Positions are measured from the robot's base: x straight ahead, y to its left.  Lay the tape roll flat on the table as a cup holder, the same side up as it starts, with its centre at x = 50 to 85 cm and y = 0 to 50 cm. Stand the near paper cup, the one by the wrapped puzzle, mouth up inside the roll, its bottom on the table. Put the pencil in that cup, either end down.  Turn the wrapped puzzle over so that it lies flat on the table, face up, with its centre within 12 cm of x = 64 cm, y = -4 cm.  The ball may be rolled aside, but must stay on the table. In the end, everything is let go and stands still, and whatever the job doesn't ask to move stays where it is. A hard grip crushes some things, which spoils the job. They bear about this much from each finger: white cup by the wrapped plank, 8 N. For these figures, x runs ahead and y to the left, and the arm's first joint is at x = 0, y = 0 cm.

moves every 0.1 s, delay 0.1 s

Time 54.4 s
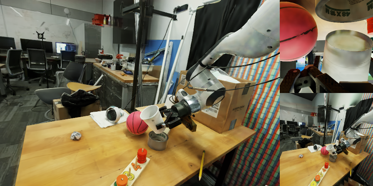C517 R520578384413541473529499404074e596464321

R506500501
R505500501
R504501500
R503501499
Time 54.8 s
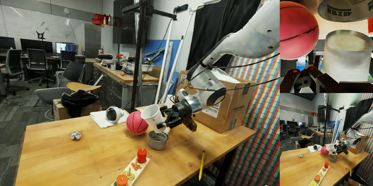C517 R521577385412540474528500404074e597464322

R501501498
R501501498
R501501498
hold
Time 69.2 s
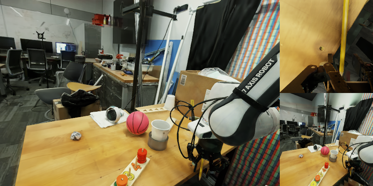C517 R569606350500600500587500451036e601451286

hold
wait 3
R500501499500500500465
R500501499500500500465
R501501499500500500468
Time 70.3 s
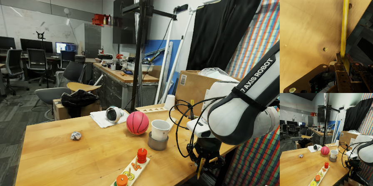C517 R568605352499600501587501451007e601451287

R504502496499500500494
R504502496
R504502496
R504502496
R504502496
R499495498
R495488501
R487474506498501500494
R478460512
R470447523496503505494
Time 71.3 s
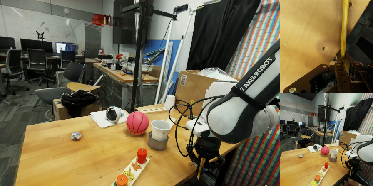C517 R567604352501600498587499451007e601451286

R466440530494505509493
R464437535490507513494
R465438537487507517494
R463435536485508519493
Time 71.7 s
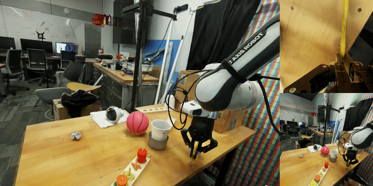C517 R560590360493599490582500443007e603451284

R460433534484508521494
R455429530483507521494
R452425527483507521494
R462443519488504516494
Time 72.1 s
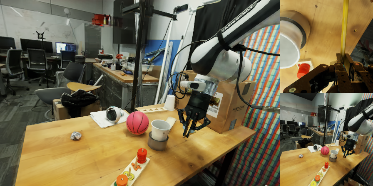C517 R551573368474593476574504433007e604451287

R461440518488504517494
R459436516486505518494
R454431517484507520494
R452429519483508521494
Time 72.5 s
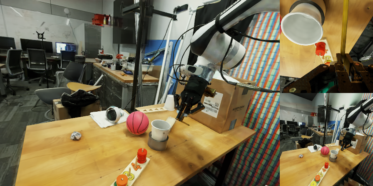C517 R543559372459584466569504428007e604452292

R450439517483509521494
R450451513484508519494
R458463509488505515494
R462472505489504514494
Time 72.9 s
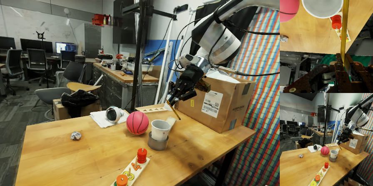C517 R532549377442570459560503420007e603453299

R465475502491503513494
R467476501492503512494
R470476501493502511494
R472475500495502510494
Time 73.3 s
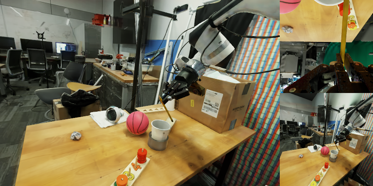C517 R526548377434561456555500417007e602455304

R474475500496501509494
R475475499496501509494
R475475498497500508494
R475476498497500508494
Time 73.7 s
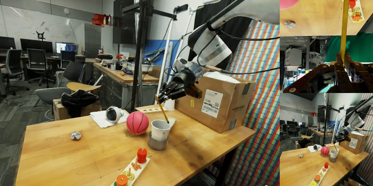C517 R522548378430556456552498415007e602456306

R477476498498500507494
R480476498499499506494
R483476498500498506494
R484476498500498505494
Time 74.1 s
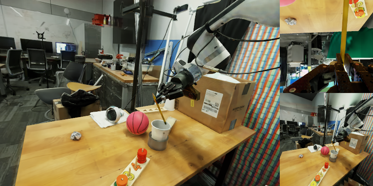C517 R520548378428553455551497414007e601456307

R485476498501498505494
R485476498501498505494
R488479498501498504494
R492486498
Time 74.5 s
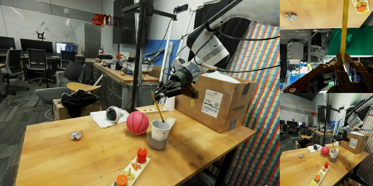C517 R517544378426550454552499415007e601456307

R497492498
R500497498
R502499498
R502500498
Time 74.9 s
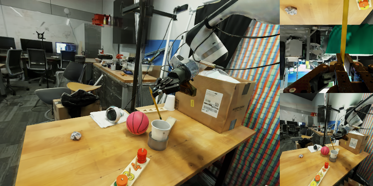C517 R516542378426550454553500415007e601456307

R503500498
R503500498
R502501498
R502501498
R502501498
R501501499
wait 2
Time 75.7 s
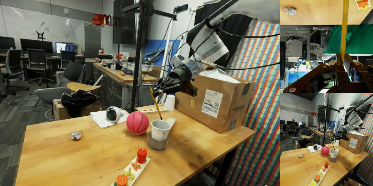C517 R517542377426550454553500415007e601456306

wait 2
R500506501
R501511501
R502523503
R503533505
R503541508501500502494
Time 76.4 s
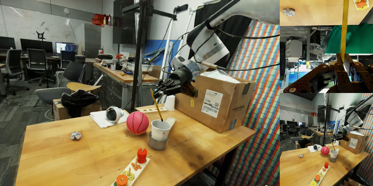C517 R518545376426549454553498415007e601456307

R503546510
R503545511501500503494
R504543512
R504538513501500503494
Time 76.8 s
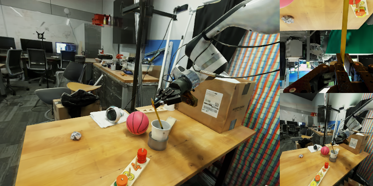C517 R520555377426548453552498415007e600458312

R504533513501500503494
R503526512501500503494
R503522513501500503494
R502519513502500502494
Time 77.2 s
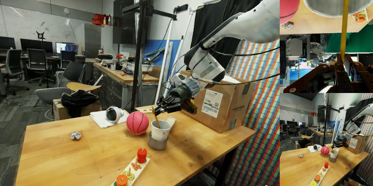C517 R521562377425545453552497415007e600460317

R501518513502499502494
R501517513502499502494
R500516513502499502494
R500516513502499502494
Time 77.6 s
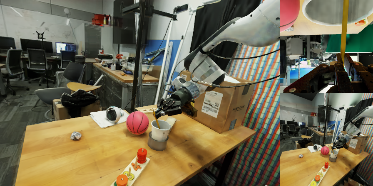C517 R522565378424545452552497415007e600462319

R500516513502499502494
R500514512502500502494
R499512512502500502494
R499510512502500502494
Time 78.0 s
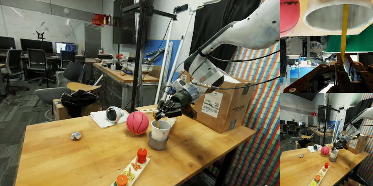C517 R523567378424544452552497415007e599462320

R498509511502499502494
R498508511503499502494
R498508511503499502494
R498507509
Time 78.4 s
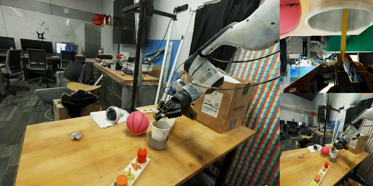C517 R523568379424544453552499415007e599463322

R498506507
R498503504
R498501501
hold
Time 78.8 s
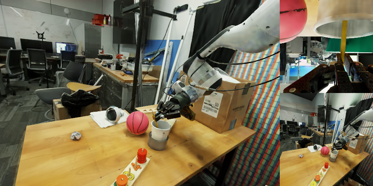C517 R522570381423543453553500415007e599465324

R500498499
R501498499
R501498499
R501499498
R501499498
R501499498
R501499498
R501499498
R501499498500500499534
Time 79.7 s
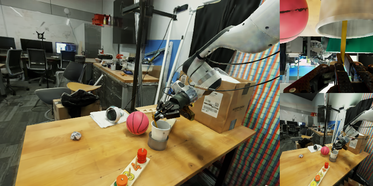C517 R522570381423543453553501415007e599465324

R501499498500500499534
R501499498500500499531
R501499498499500499523
R501500498499500499515
